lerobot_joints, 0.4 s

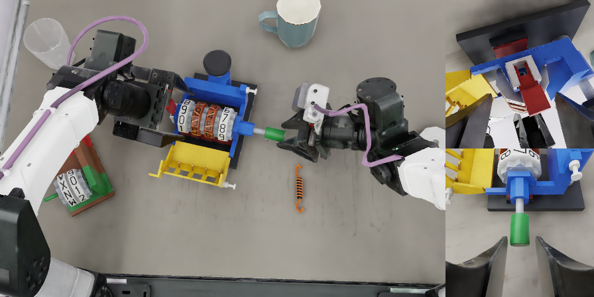R joints 24 93 40 22 -47 -25, 304 -40 85, 21 91 -35, 97 -23 0, 36. L joints -11 95 68 -45 16 -88, 336 153 104, 23 -34 -91, 92 -22 32, 78. Camera 14 6 891, 31 8 -95, 3 -100 -7
{"right_j1.pos": 24.4, "right_j2.pos": 93.2, "right_j3.pos": 40.2, "right_j4.pos": 22.0, "right_j5.pos": -47.4, "right_j6.pos": -25.4, "right_grip.pos": 39, "left_j1.pos": -11.3, "left_j2.pos": 94.7, "left_j3.pos": 68.1, "left_j4.pos": -44.9, "left_j5.pos": 16.4, "left_j6.pos": -88.2, "left_grip.pos": 85}

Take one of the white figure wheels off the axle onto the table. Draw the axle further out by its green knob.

{"right_j1.pos": 24.4, "right_j2.pos": 93.2, "right_j3.pos": 40.2, "right_j4.pos": 22.0, "right_j5.pos": -47.4, "right_j6.pos": -25.4, "right_grip.pos": 39, "left_j1.pos": -11.4, "left_j2.pos": 97.9, "left_j3.pos": 67.0, "left_j4.pos": -41.1, "left_j5.pos": 15.7, "left_j6.pos": -88.4, "left_grip.pos": 85}
